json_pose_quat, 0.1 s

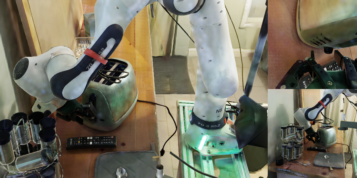R 440 88 66, -43 -33 -84, -90 15 40, 52. Camera 213 959 874, 6 -80 -60, -100 -7 0
{"arm": {"position": [0.440, 0.088, 0.066], "rotation": [0.279, 0.651, -0.705, -0.027], "gripper": 0.052}}

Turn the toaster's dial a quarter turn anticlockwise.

{"arm": {"position": [0.437, 0.098, 0.077], "rotation": [0.204, 0.562, -0.795, 0.099]}}
